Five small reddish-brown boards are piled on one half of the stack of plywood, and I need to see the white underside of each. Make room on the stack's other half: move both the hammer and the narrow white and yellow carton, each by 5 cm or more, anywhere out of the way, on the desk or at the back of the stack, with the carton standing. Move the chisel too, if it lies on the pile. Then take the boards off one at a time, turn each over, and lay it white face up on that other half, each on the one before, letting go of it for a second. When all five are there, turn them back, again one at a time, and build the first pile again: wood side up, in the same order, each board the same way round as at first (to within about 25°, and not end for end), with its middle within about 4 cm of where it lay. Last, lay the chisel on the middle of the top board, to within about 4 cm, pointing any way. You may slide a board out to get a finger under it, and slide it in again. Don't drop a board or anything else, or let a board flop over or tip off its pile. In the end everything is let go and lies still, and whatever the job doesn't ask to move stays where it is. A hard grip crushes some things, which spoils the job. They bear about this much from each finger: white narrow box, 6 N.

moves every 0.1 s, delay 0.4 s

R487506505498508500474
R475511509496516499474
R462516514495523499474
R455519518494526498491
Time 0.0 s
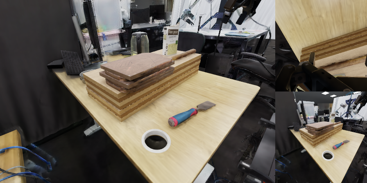C531 R592517398479596520410489459088e644429275

R453519523493527499500
R454518525492528499500
R455517527492529499500
R456517527493529499500
R456516527493529499500
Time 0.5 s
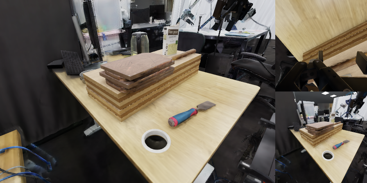C531 R583522399484597519403489478062e639427281

R457516526493529499500
R458516526493529499500
R458516525493529498500
R459516525493528498500
R459515525493528497500
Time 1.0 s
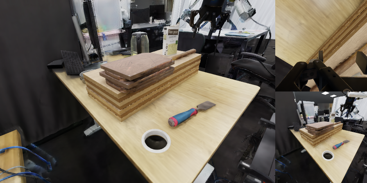C531 R566529405491599515402489514062e626425297

R471510520495520497500
R473508519495518497500
R475507517496517497500
R475505515496517497500
R480503512498513497500
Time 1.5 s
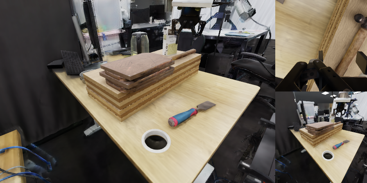C531 R551537411495600508412492547062e615428312

R482503511498511497500
R485502510498510497500
R487501510498510497500
R488501510499509498500
R488501509499508498500
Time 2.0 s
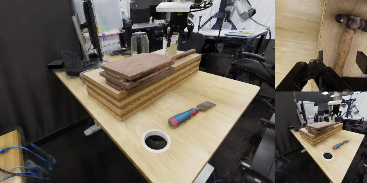C531 R542541415497600503423496563062e609432321

R489501508499507498500
R489500507498507498500
R489500507498507498500
R491499506499506498500
R493498505499504498500
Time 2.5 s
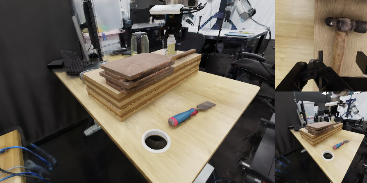C531 R538543417498600502429498571062e605434325

R496497504500503498500
R497496504
R498496504
R498496503
R499497503
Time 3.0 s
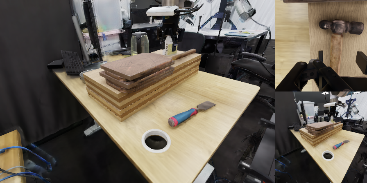C531 R536544418499600500433499574062e603436327

R499499503
hold
hold
hold
hold
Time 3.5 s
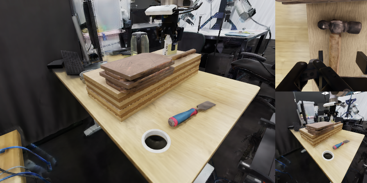C531 R535543418500600500434500575062e603436327

hold
hold
hold
hold
hold
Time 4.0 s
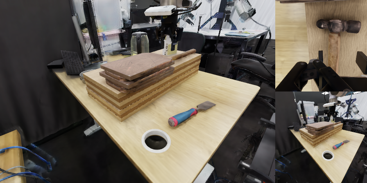C531 R535543419501600500434500575062e602437328

hold
R500509501500501501500
R499519502500502501500
R499520502
R499525502500502501500
R499526502
R500521502
R500519501
R501517501
R502515500
R502512500
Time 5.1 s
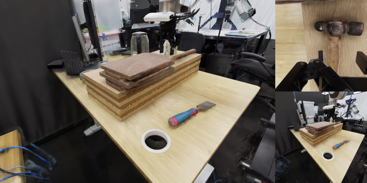C531 R534549419501600499436501577062e601438331

R502512499
R503512499
R503513499
R503514499
R503512500
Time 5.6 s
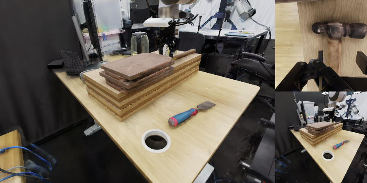C531 R534554419501600499436501577062e600440332

R503509500
R503507500
R503505500
R503504500
R503504499
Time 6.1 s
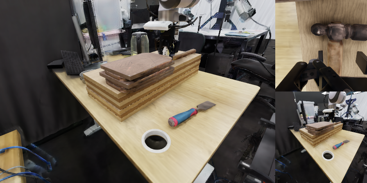C531 R534556419501600499436501577062e599441333

R503502499
R502500498
R501498498
R500497498
R500497498
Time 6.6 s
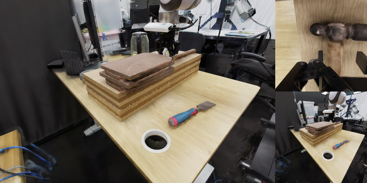C531 R534558420500600500436500577062e599441334

R500497498
R500497498
R500498498
R500499498
hold
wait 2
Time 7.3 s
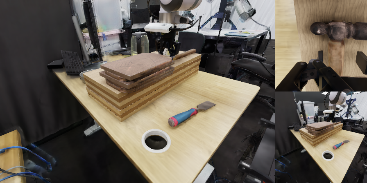C531 R534558420500600500436500577062e599441333

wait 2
R500500500499501500460
R499500500499501500460
R499500500499501500460
R499500500499501500460
R497499501500501501472
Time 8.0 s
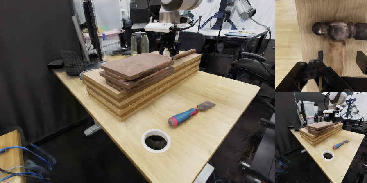C531 R535558419500600500436500577062e599440333

R497499501500501501472
R497499501500501501472
R497499502
R497499502
R498499502
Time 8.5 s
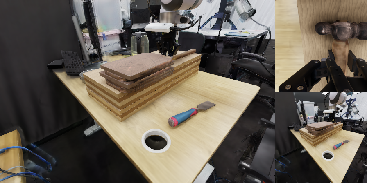C531 R535558419501600500436501577028e599440333

R498499502
R502489505
R507479509
R514468508501501500490
R520459505
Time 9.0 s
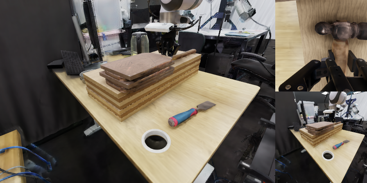C531 R535558419500600499437501578028e599440333

R529459493500504499490
R536462482499506499490
R536470477499506499490
R541481469499507500490
R544488465500508500490
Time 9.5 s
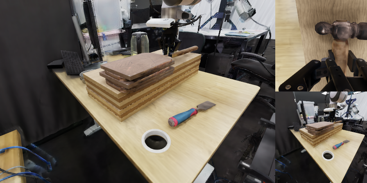C531 R537553421499600500439499579028e601439331

R547493462500509500490
R537494471501506500490
R536498471501506500490
R536501471501507500490
R540505469501509500490
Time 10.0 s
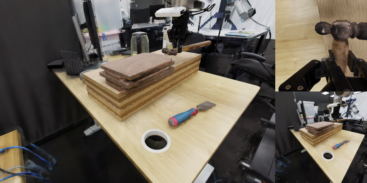C531 R548545415500600499447501585028e608433322

R534503476502506500490
R534507476502506501490
R534510476502507501490
R537515474502509500490
R529510479502506500490
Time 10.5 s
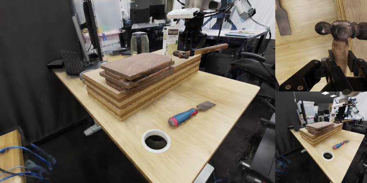C531 R560547404500600498456502590028e614428314

R526516482502506500490
R523522485502507500490
R524529487502508500490
R519536491502509500490
R514542496502509499490
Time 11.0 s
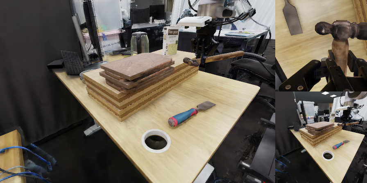C531 R570554397500600498465502594028e619427309

R508545502501509499490
R503547506501507499490
R500544509500506499490
R499539509500504499490
R499527509
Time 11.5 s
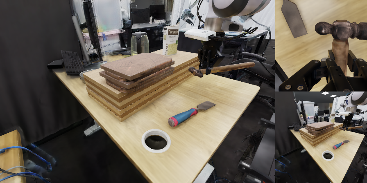C531 R575566392499600499477500597028e618427311

R498520509
R497515509501501500490
R497512508
R498511507
R498509506
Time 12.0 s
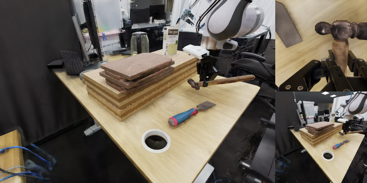C531 R576581392500600499485501599028e612431322

R498509505
R498509505
R498509505
R498509505
R498507505
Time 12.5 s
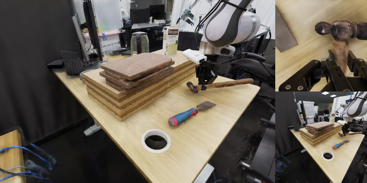C531 R576586393500600500486500599028e609433326

R497504505
R497502505
R497500504
R498500504
R498500503
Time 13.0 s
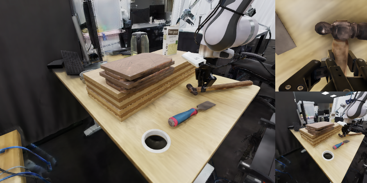C531 R576589394500600500487500599028e608435328

R498500503
R498500502
hold
hold
hold
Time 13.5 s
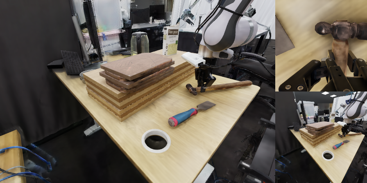C531 R576589394500600500487500599028e608435328

R502500500
R502500501
R502500501
hold
hold
